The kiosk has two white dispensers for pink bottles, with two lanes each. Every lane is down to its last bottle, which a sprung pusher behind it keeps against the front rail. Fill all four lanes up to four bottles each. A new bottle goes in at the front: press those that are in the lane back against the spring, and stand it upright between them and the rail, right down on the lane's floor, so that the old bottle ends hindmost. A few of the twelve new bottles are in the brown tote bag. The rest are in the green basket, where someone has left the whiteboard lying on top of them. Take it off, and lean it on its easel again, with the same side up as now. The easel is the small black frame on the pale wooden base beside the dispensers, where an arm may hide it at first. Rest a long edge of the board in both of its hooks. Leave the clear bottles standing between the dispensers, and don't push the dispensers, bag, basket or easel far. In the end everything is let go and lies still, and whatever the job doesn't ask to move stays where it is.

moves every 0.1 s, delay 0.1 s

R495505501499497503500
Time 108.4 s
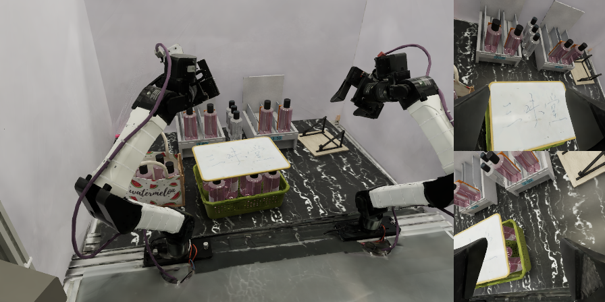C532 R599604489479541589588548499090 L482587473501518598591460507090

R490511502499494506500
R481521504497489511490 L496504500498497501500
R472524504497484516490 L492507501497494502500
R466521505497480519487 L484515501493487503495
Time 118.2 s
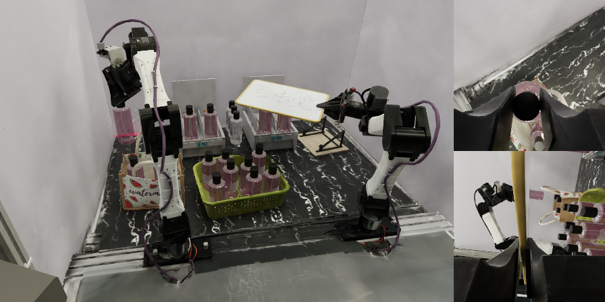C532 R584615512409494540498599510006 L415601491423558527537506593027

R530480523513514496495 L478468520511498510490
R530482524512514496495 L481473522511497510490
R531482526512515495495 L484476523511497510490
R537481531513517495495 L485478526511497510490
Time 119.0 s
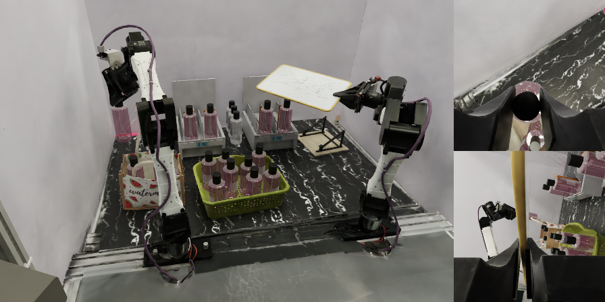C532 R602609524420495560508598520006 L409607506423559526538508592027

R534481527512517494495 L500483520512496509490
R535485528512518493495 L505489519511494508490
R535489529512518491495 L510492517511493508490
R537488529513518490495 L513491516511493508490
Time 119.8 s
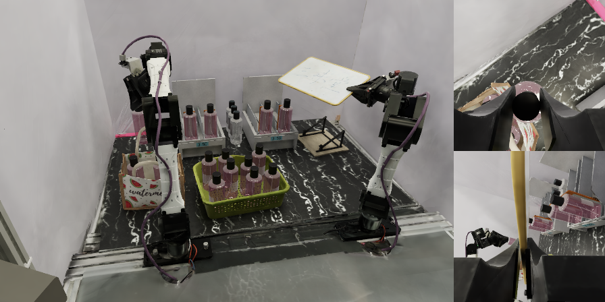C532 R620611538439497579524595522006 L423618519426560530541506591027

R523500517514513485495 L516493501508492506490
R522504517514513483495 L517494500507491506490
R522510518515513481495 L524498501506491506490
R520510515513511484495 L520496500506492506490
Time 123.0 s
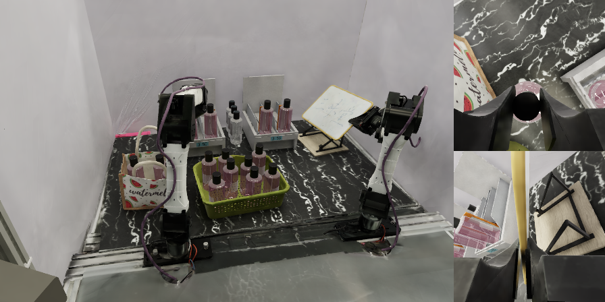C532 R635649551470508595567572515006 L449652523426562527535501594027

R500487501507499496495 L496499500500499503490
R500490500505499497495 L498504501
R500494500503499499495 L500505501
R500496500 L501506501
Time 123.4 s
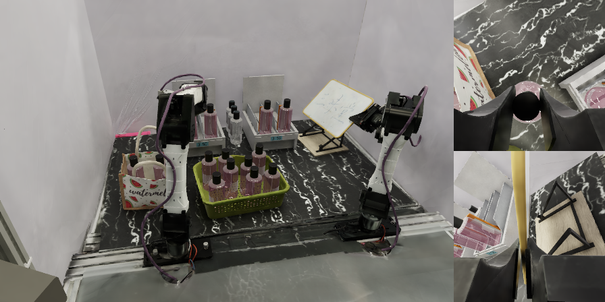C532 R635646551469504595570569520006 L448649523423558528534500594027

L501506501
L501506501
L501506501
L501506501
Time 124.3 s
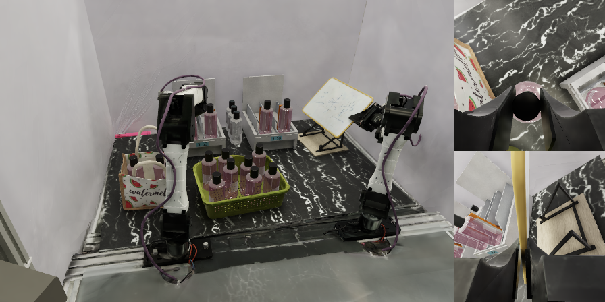C532 R634645551468502595570568522006 L448650523423558527534501594027

hold
L499504501
L498508501
L495514503500500502490
L493518504
L492516505501500503490
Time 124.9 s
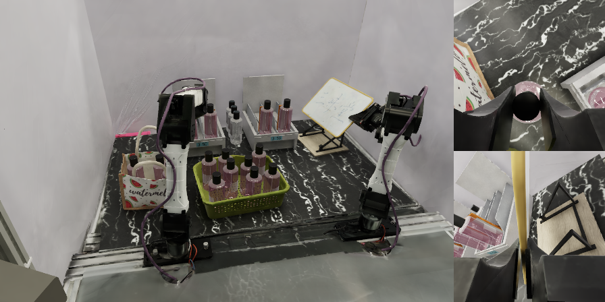C532 R634645551468503595570568521006 L448653523423558527534501594027

L491512506502500504490
L493504505502500503490
L494498505502500503490
L495497503501500502540
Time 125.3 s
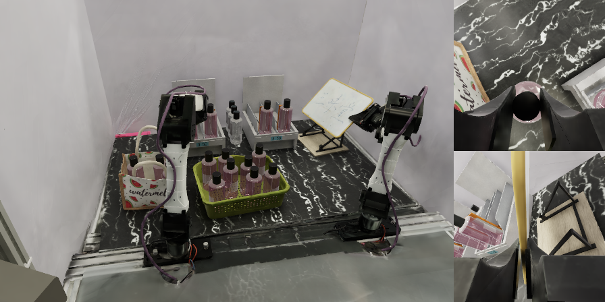C532 R634646551468503595569569521006 L448658524423557528535501594027

L495497501500500502540
L495498500499500502537
L496500498
L497501497
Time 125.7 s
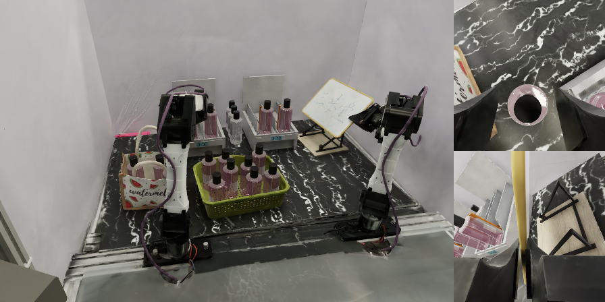C532 R634646551468503595569569521006 L447657526421555529534499594066

L498501497
L498502498
L499501498
L500501498
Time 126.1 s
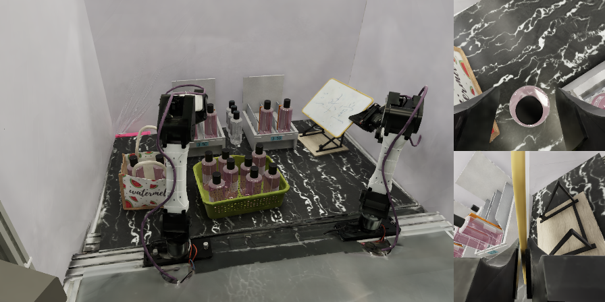C532 R634646551468503595569569521006 L446657525421554529535501594066

L501501499
L501501499
L501509503501501498500
L501516507502501496500
L499523506502501496500
L499525507502501495500
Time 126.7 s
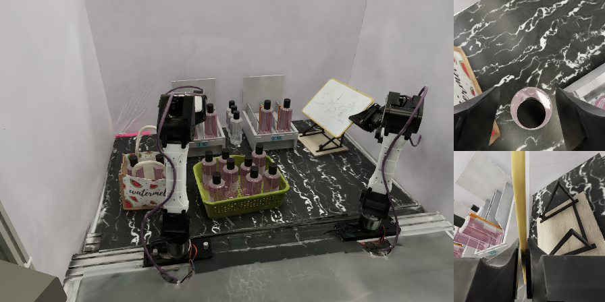C532 R634646551468503595569569521006 L445659525421555528534501594066

L500526506501501496500
L501523507501501496500
L502521507501501496500
L503518506501501497500
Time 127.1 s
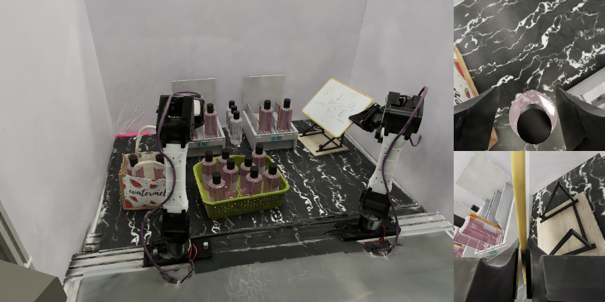C532 R634646551468503595569569521006 L444664525422556528534500594066

L503516504500501497500
L503516502
L502517500498501498500
L502518499498501498500
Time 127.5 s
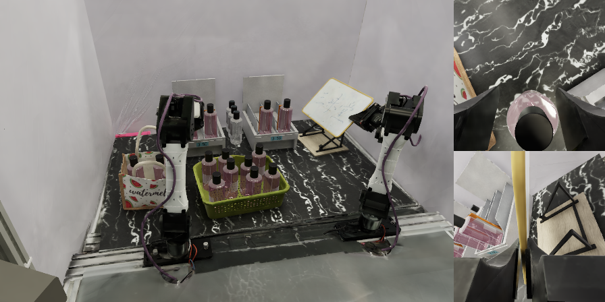C532 R634645551468503595570569521006 L444666525423557528534500594066

L502514500
L502513500
L502512500498501498500
L502511500498501498500
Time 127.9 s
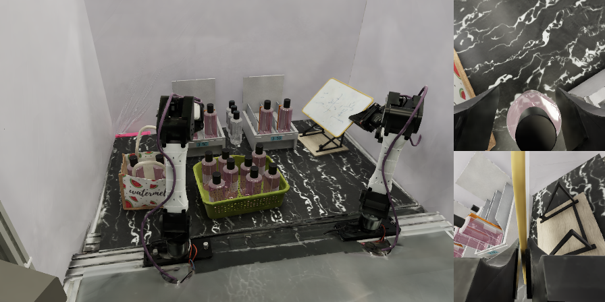C532 R634645551468503595570569521006 L444668525423557528534500594066

L502511500498501498500
L502510500498501498460
L501507500498500499460
L501504499498500500460
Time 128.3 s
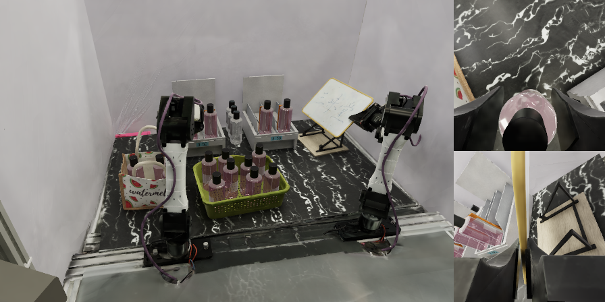C532 R634645551468503595570569521006 L444669525424558528535500594053

L501504498498500500460
L500504498498500500460
L500503498498500500460
L500503498
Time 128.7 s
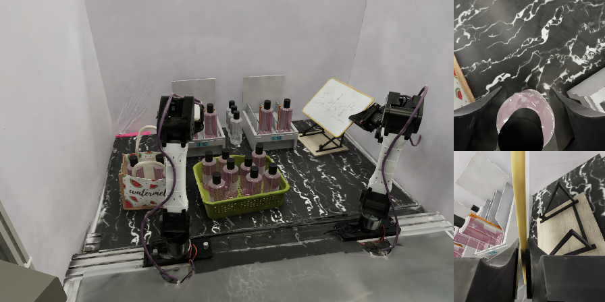C532 R634645551468503595570569521006 L444669525424558528535500594051

L500503498
L501503499
L501503499
L501503499
L500503499
L501502499
L501502499
L501502499
L501502499
L501502499
L501502499
L501502499
L501502498
L501502498
L501502498
L501502499
L500502498
L500502498
L500502498
L502493499
L504483500500502500490
R501504500 L512470501500505500490
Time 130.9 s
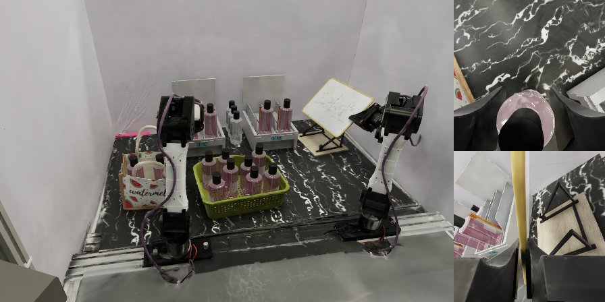C532 R634645551468503595570569521006 L444670526423558528535500594050

R501507500 L519457503500508500490
R502509500 L520449506502509500490
R503518501 L528441514506515501490
R504527501501499500495 L533434522512519502490
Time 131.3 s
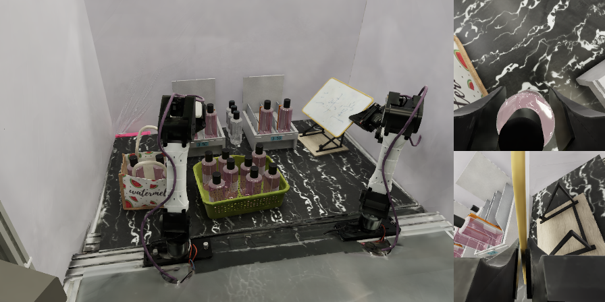C532 R634646551468502595570568522006 L448669523426563525540510591050

R503527500 L527436522514516502490
R503529497 L525431524517519502490
R500520495 L514433523520513501490
R499523494 L516430525521517501490
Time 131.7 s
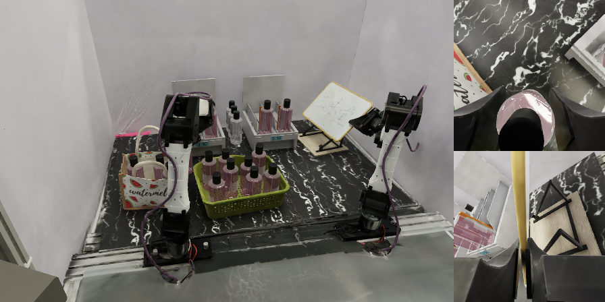C532 R636652553468502595570568522006 L457666524432565534555515582050

R498526494 L513435524520521501490
R498530493 L513440523519526501490
R498531492496500502495 L509441524520528500490
R498529492496500501495 L505439526521529499490
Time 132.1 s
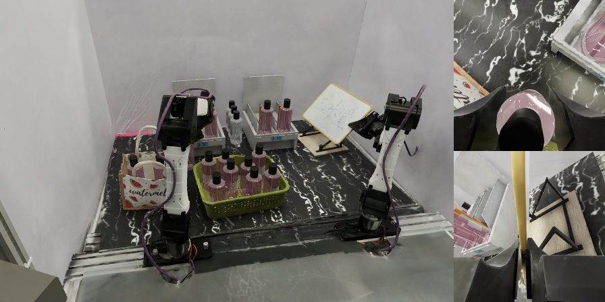C532 R637656554468501595570567524006 L460662525441566546570514570050

R497526493497500501495 L507432529523530499490
R497522493 L505432529524522500490
R497524492497500501495 L510428529524522500490
R497520492497500501495 L510432527524516500490
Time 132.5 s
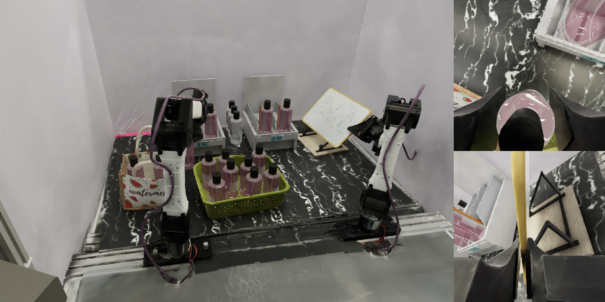C532 R637660554468501595570568523006 L461660526456568558585511551050

R494519491497500501495 L517425526523519499490
R495517491497500501495 L512427523523514499490
R495517491497500502495 L508429522524510499490
R496516492497500502495 L504429521525505500490
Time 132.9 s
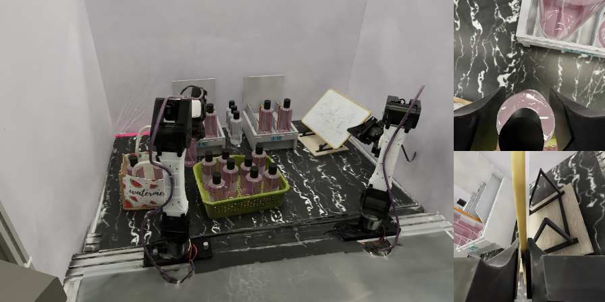C532 R636661553468501595570567523006 L465659527467570564592509538050

R496516493496500502495 L501430521525502500490
R496516492496500502495 L500430521525501500490
R496516492496500502495 L500431521525501499490
R495517493496500502495 L508423523525507499490
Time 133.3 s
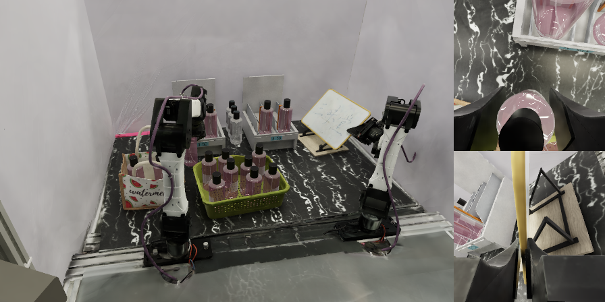C532 R636662552467501595570567524006 L466657527469569566593509535050

R496514495496500502495 L508431522523507499490
R498511498497500501495 L509444520519507499490
R499511498 L513458516513508499490
R498512498497501501495 L517466514509510499490
